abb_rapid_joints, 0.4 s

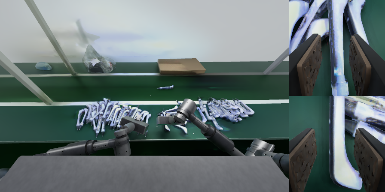R joints 118 -95 -118 -107 8 99 53, 430 -151 56, 42 0 -91, -1 -100 -1, 32. L joints 67 107 -29 -102 17 83 -60, 426 28 74, 60 -23 -77, -38 -93 -1, 23. Torso joints 199. Base. Camera 84 1 695, 69 0 -73, 0 -100 0
T_ROB_R: MoveAbsJ [118.4,-95.3,-118.2,-106.8,8.4,99.4,52.7], vmax, fine, tool0;
T_ROB_R: g_MoveTo 32.0;
T_ROB_L: MoveAbsJ [67.5,106.9,-29.2,-101.8,17.3,82.9,-60.0], vmax, fine, tool0;
T_ROB_L: g_MoveTo 23.5;
Set_torso [199.0];
Set_base [0.0,0.0,0.0];

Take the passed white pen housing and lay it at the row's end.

T_ROB_R: MoveAbsJ [118.3,-95.3,-118.2,-106.4,8.5,98.7,52.6], vmax, fine, tool0;
T_ROB_R: g_MoveTo 30.9;
T_ROB_L: g_MoveTo 23.4;
